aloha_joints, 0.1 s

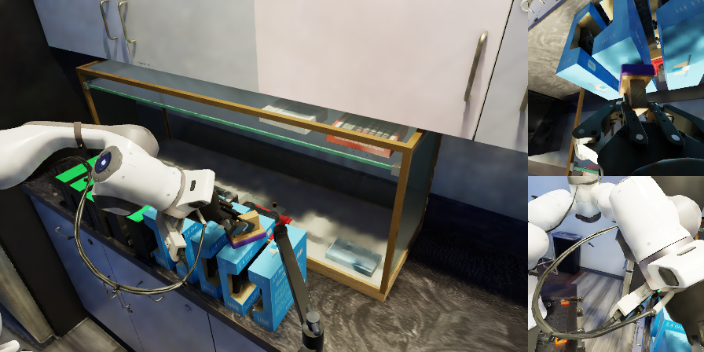R joints 51 64 -95 -140 104 144 -50, 399 -438 226, 37 -61 -71, 86 51 0, 23. Camera -252 -552 793, 83 8 -56, 6 -100 -6
[0.889, 1.114, -1.653, -2.440, 1.809, 2.520, -0.881, 0.26]

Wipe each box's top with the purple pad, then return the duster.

[0.751, 1.138, -1.577, -2.256, 1.742, 2.529, -0.764, 0.00]
